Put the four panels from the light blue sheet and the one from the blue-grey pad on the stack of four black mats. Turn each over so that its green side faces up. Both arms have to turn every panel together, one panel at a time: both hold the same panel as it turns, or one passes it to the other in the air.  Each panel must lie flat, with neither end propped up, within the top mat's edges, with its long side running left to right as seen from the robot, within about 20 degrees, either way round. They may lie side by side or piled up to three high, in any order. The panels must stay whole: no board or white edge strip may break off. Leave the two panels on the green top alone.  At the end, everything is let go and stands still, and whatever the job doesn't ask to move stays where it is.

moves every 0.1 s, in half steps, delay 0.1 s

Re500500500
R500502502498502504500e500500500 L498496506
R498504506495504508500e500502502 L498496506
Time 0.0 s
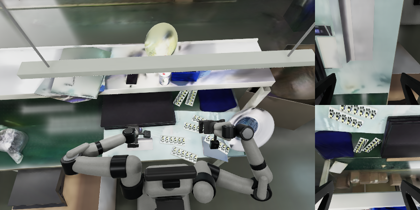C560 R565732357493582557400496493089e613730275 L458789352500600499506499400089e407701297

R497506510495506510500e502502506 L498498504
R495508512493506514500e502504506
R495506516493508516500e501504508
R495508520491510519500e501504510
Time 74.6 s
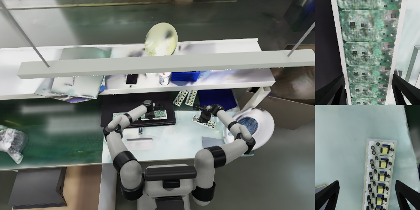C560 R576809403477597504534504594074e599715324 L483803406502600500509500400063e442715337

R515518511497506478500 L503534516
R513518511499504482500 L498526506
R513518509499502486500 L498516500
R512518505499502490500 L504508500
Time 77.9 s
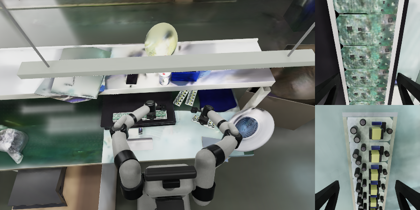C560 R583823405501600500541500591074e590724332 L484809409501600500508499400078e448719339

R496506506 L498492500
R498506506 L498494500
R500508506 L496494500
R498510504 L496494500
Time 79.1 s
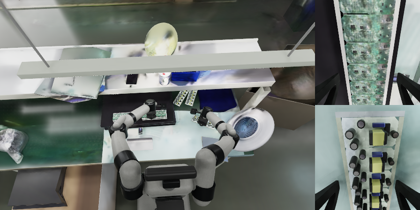C560 R583828404501600500541500591074e588727333 L484805409501600500508500400078e447718339

R496504506 L496496498
R497504508 L496500498
R498504506
R498504506
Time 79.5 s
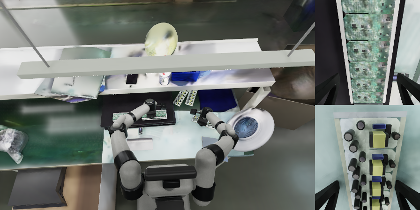C560 R583829405501600500541500591074e587728333 L484805409501600500508500400078e447717339

R498506506 L496500498
R496508504
R500500500500500500500 L500500500
L500500500
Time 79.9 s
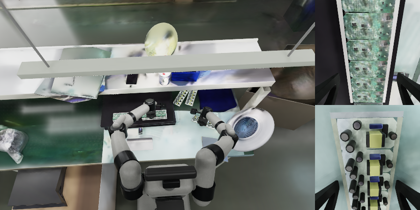C560 R583829405501600500542499591075e587728333 L484804409501600500508500400078e447717339

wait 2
R498500502500500500484
R500502502500500500484
R500502502500500500491
hold
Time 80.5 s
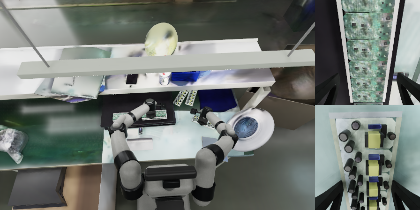C560 R583829405501600500542500591063e587728333 L484804409501600500508499400078e446717338

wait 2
R498482498500500500506 L495486492500500496500
R496462498 L489470483501500490500
R484438495503498510500 L485466483503500482500
R480420501507496518500 L481472489504498476500
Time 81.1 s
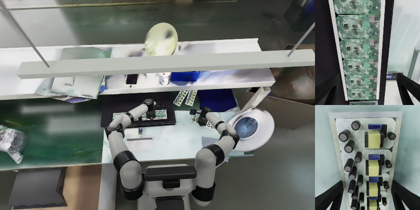C560 R581827403500600499541501591063e589726332 L484801406506600498507498400078e442715337

R488430501507496518500 L487482491504498476500
R484440495506494524500 L489484487504498472500
R467442486508492533500 L494488474502500466500
R457440483508492537500 L488486471502500462500
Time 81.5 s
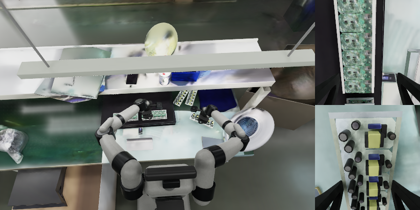C560 R576814402484599502537504593063e596718327 L482796403524597501507499400078e432713331

R457442483508492537500 L482486473504498464500
R477466490507496522500 L487494483503498478500
R471470486505496522500 L493496482501498478500
R455460483506494530500 L499488480504500470500
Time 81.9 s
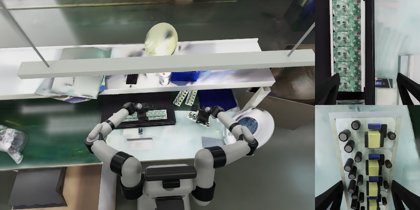C560 R568806399463593505531507595063e602714321 L480793399543590502508499400078e421714323

R463464490507494522500 L499490482504500476500
R467468490507496520500 L485500481501498480500
R449462483508494529500 L499490478504500472500
R455466485506494524500 L501490482504500476500
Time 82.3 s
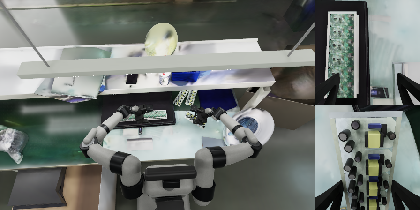C560 R559800395447585506525509596063e605712317 L480791395559581503506499400078e417716318

R459470487506494524500 L493498480501498478500
R449464485506494528500 L499492478502498470500
R451470485504494524500 L499494482502498476500
R449472485506494524500 L495500480501498478500
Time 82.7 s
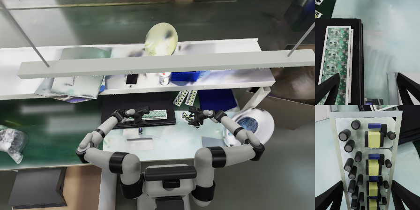C560 R550794391433574505519510598063e607712315 L480789390572569504506499400078e413718313

R443468482508494531500 L505492478504500470500
R451472485506496524500 L501496482504500476500
R451476485504496524500 L499502480502498476500
R443470484506494530500 L503496480504498470500
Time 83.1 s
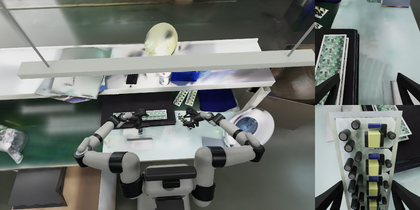C560 R540790387421561504513510599063e607714314 L481788386583556505506499400078e410721309

R449474485506494526500 L501500482501498478500
R447478485506494526500 L501506480499498478500
R435472484508494531500 L503498482502500470500
R443476486504494526500 L501502486501498478500
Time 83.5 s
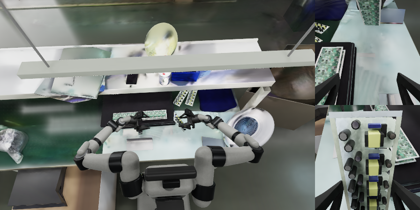C560 R530787384411546503507507599063e607718313 L483786383592540505506500400078e410725306

R441478486504494528500 L505508484499498478500
R437474488508492533500 L513498483502500468500
R451480489504494524500 L507504488502498476500
R453486487502494524500 L513510487499498478500
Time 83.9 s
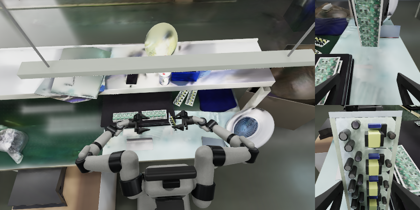C560 R518783381404528500501505600063e605725315 L483786379597524506506500400078e410731304

R452482491506494528500 L517498491504500474500
R452478493506494526500 L514498495504500476500
R459488489503494520500 L518506493499498484500
R468490498503496514500 L522504497501498488500
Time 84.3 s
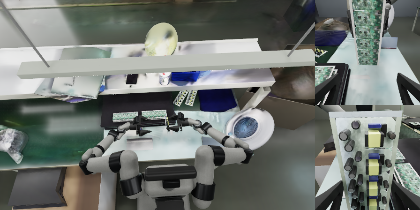C560 R509781378401513497497502600063e602733316 L486787377599509506506500400078e412737303

R474490502503498512500 L522500499503498490500
R474488496503498510500 L518502501503498492500
R480490499501498508500 L512502501
R484490501502498506500 L508502503500498496500
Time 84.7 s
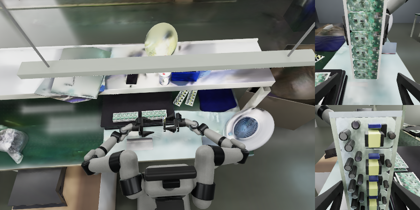C560 R505780378400506495495501600063e600737317 L490787376600504505505500400078e413741303

R486492501504498506500 L508502503500498494500
R488492501504498506500 L508502501
R490492501502498506500 L508502501
R488492499 L506500500502498496500
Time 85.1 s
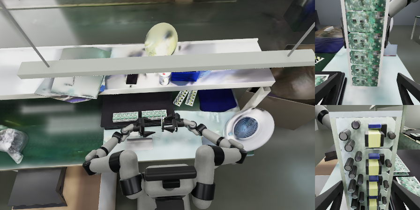C560 R502780378400503495495500600063e599739317 L492787376600502506506499400078e414742304

R492490501 L506500500
R496492502 L506500500
R498494502e500508496
R498494502
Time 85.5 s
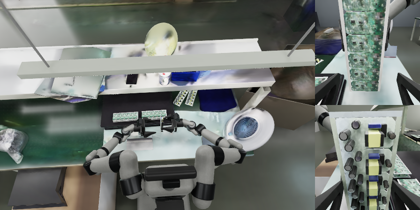C560 R501780378400502494494500600063e598740317 L493787376600500505505500400078e415743304

R496492500
R496494498
R498494500
R498496500
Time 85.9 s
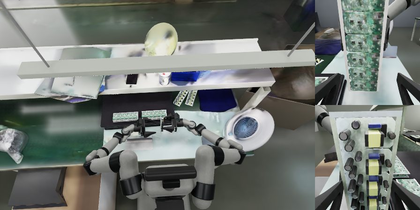C560 R501780378400501495495500600063e598741317 L493787376600500506506500400078e415743303

R498496498
hold
hold
hold
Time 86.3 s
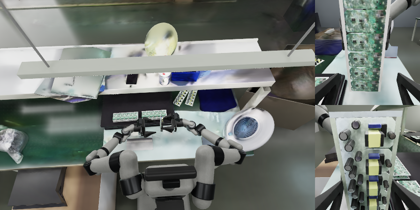C560 R501779378400501494494500600063e598741317 L493787376600500506506500400078e415744304

hold
L520500507502500502500
L539500515504500504500
L553498511
L552498507
L536498500
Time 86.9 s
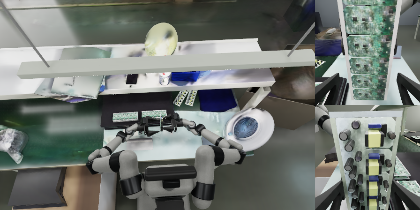C560 R501779378400501494494500600063e598741317 L500788378600501507507502400078e417746305

L520498497
L508498499498502500480
L506498498498502500480
L506496496500502500488
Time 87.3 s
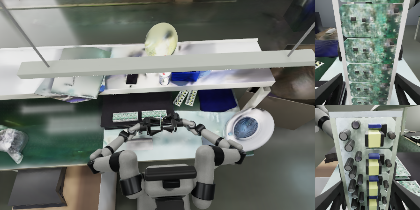C560 R501779378400501494494500600063e598741317 L503788378600501507507502400067e418747306

L504496498
L504496498
L504496498
R500500500502500502514 L502496500500502500506
R500500500502500502512
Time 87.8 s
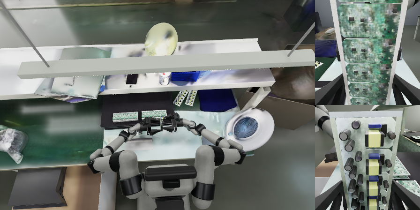C560 R501779378400501494494499600064e598741317 L503788378600501507507501400063e418747306

R500502500500500500508
hold
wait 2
R516502501 L480500501500500504500
R532502502 L460500501499500508500
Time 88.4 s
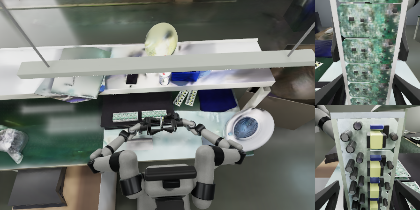C560 R501779377400500494494499600073e598741317 L503788378600501507507502400063e418746306

R558502504500502498500 L454502505497498522500
R574504507500502494500 L453506511496498534500
R554506505 L473498510500500524500
R544504505501502486500 L475500512500498526500
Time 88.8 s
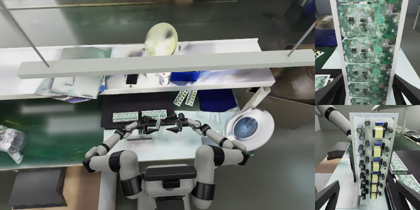C560 R511779378400503493493499600073e602737315 L497788379599515506506501400063e414738306

R542498501501502480500 L473508510498498534500
R552498503502502472500 L469504516497498540500
R552500505502502472500 L468496528499498540500
R548502503502500472500 L474498526499498540500
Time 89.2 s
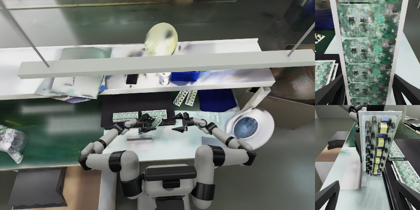C560 R519780378402516494494499600073e606729313 L493789382593538505506500400063e412730308

R548504501502502472500 L476504523498498538500
R546502501504502472500 L476504525498500538500
R544500501504502472500 L480502529500500538500
R542502503502502472500 L488500529500500538500
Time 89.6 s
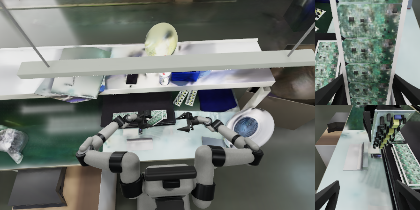C560 R528781377406535494493499600073e609719311 L487790386578562505507499400063e412721311

R542502503504502474500 L492500528498500538500
R540504503504502474500 L492500532498500538500
R540506501502502472500 L492502532498500538500
R538506500502502472500 L490508533498500538500
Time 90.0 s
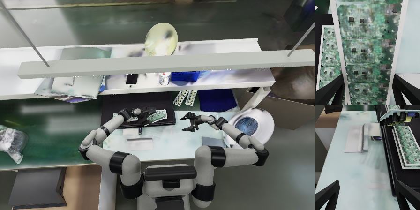C560 R536782377414552494493500600073e610712309 L486791392559581504507500400063e417716317

R536504502504502474500 L490510531498500538500
R532508502504502474500 L494510532498498538500
R530510500504502472500 L496510532498500538500
R528510502504500474500 L496512532498500538500
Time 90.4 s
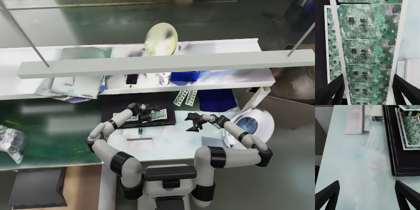C560 R543784377426567495494500600073e611706307 L484794397534594502508499400063e425714326

R528508502504500474500 L496514532498498538500
R526512502504502474500 L498520532498498538500
R520512499504502474500 L500524534496500538500
R516512503504502476500 L502528530497500522500
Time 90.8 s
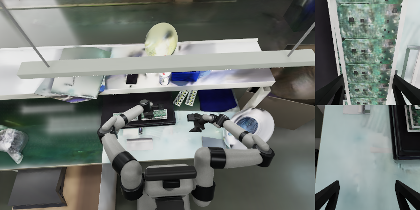C560 R549787376439579496493500600073e610703306 L482798404508600500508499400063e437713334

R512510503503500480500 L504528526499500508500
R508508505503500484500 L499530518
R500504502503500490500 L491524511
R498508502502500494500 L494518502
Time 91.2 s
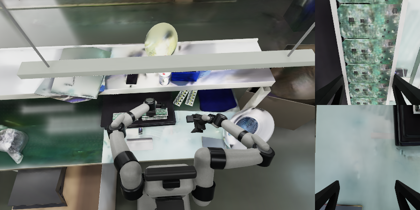C560 R552790376451587497494500600073e610702306 L483802409500600501507501400063e446715338

R500512502502500494500 L500510500
R500514502502500494500 L498508502
R500514502500502494500 L494510502
R500512502 L494510502
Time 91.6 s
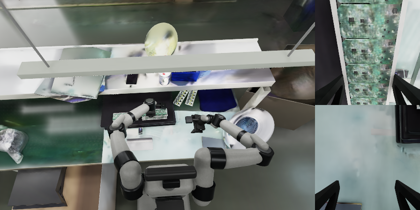C560 R552792376455589498494499600073e610703307 L483803409500600500507500400063e446716338

R500510500502500496500 L496510500
R502510502 L496508502
R502510500500502496500 L494508502
R500506502 L494508502
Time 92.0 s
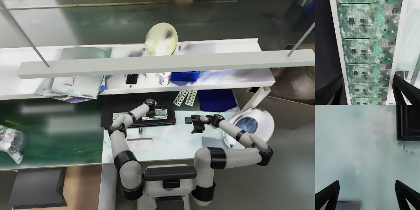C560 R553794376457590498494499600073e610703308 L483804409500600500507500400063e446716338

L494506502
L496506502
L496504502
L496504500
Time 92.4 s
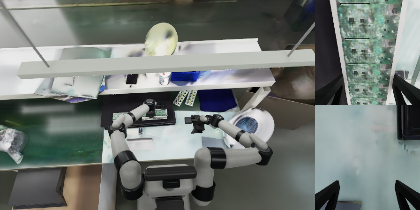C560 R553794376457590498494499600073e609704308 L483804409500600500508500400063e446716338

L494504500
L494502500
hold
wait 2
L500500500500500500517
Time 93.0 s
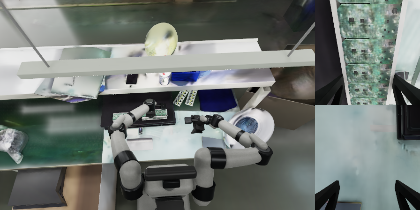C560 R553794376458591499494499600073e609704308 L483804409500600499508499400063e446717338

L500500500500500500517
L500500500500500500512
hold
hold
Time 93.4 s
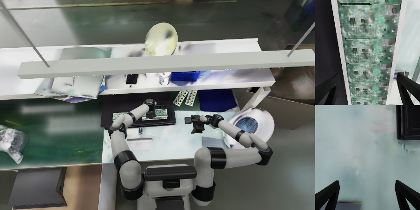C560 R553794376458591499494499600073e609704308 L483804409500600499508499400078e446716338

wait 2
L500490500
L500478500
L498446476
L497418454
L490434441
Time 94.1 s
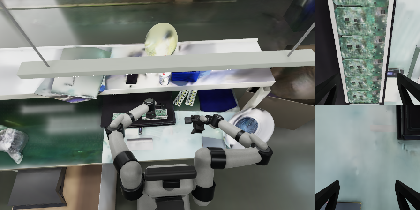C560 R553794376458591499494499600073e609704308 L484799405501600499507499400078e443714337

L480468435
L479490424
L481496421
L483496425
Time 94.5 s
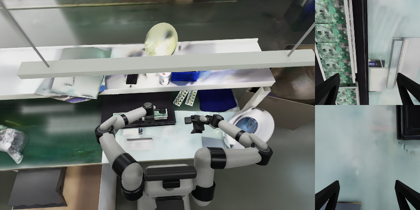C560 R553794376458591499494499600073e609704308 L482792392501600499507499400078e433706331

L484496431
L487498453
L488498461
L490498463
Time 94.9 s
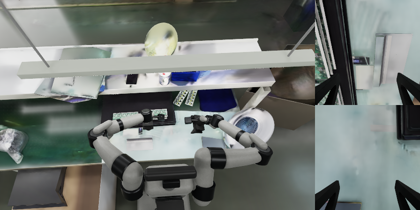C560 R553794376458591499494499600073e609704308 L480792381501600499507499400078e427705326

L493500459
L492500467
L494500472
L496502476
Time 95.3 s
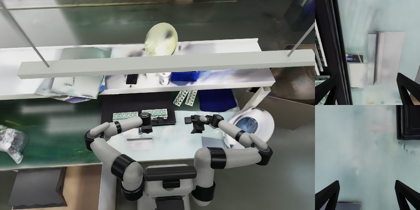C560 R553794376458591499494499600073e609704308 L479791375501600500507500400078e424704324

L497500480
L495502480
L495502480
L495502482
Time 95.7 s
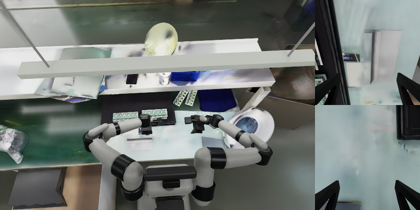C560 R553794376458591499494499600073e609704308 L478791373501600500507500400078e423703322

L497500482
L499500484
L499502490
L499502492
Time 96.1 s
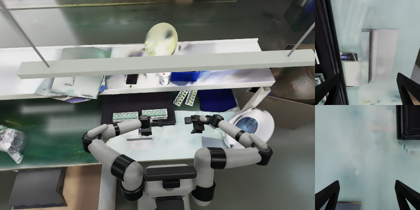C560 R553794376458591499494499600073e609704308 L478791371501600500507500400078e422703321

L499502492
L499500492
L499500492
L498500496
L500500498
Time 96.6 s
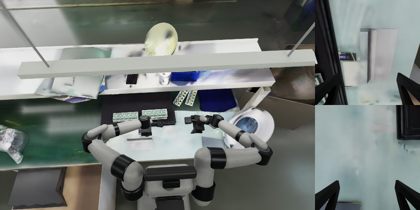C560 R553794376458591499494499600073e609704308 L478791370501600499508499400078e422703321

hold
hold
hold
hold
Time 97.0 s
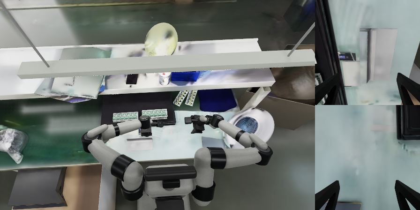C560 R553794376458591499494499600073e609704308 L478791370501600499508499400078e422703321

hold
hold
hold
hold
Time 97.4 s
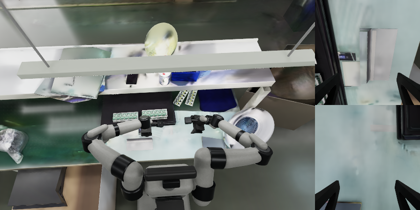C560 R553794376458591499494499600073e609704308 L478791370501600499508499400078e422703321

hold
hold
hold
hold
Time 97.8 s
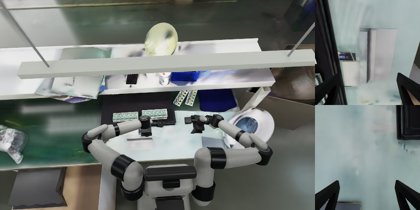C560 R553794376458591499494499600073e609704308 L478791370501600499508499400078e422703321

done
